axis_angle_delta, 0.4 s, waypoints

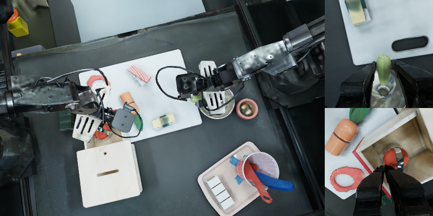R -2 -135 100, 6 7 -100, 83 -56 1, 0. L 3 150 71, -4 -34 -94, -99 12 0, 25. Camera 156 -8 769, -21 7 -97, 26 96 1

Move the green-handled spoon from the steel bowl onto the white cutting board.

right position: -0.2 0.0 0.0; rotation: -0.47 0.04 0.88 0.3
left position: 0.0 0.0 0.0; gripper: 1.6
